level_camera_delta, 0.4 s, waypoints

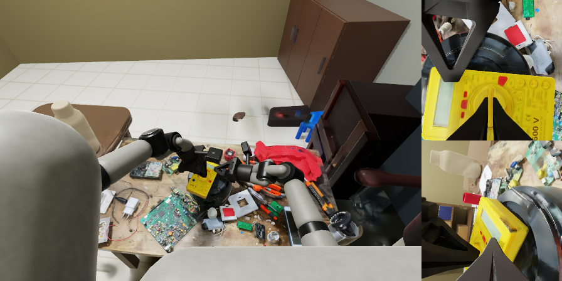R 16 600 438, -85 35 40, 43 89 14, 0. L -30 593 412, 42 90 -10, -30 3 -95, 5. Base. Camera 746, -1 72 69, 100 1 0

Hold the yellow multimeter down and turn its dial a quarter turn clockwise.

R502502499498501499500 L500500500499508500495 B499500500
